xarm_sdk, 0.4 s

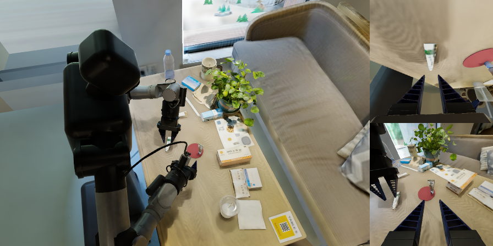R 309 -107 109, 64 65 -40, 71 -71 -2, 40. L 228 55 54, -23 -44 -87, 89 -46 0, 36. Camera 121 -600 1214, 16 53 -83, 96 -29 0
right.set_servo_cartesian([308.6, -106.5, 109.2, -176.6, -66.2, 41.8])
right.set_gripper_position(327)
left.set_servo_cartesian([228.2, 54.6, 54.1, 179.9, 29.5, 62.4])
left.set_gripper_position(298)

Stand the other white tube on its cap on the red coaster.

right.set_servo_cartesian([308.7, -106.5, 109.3, -176.7, -66.3, 41.9])
right.set_gripper_position(331)
left.set_servo_cartesian([227.1, 55.0, 49.3, 180.3, 29.1, 62.4])
left.set_gripper_position(294)
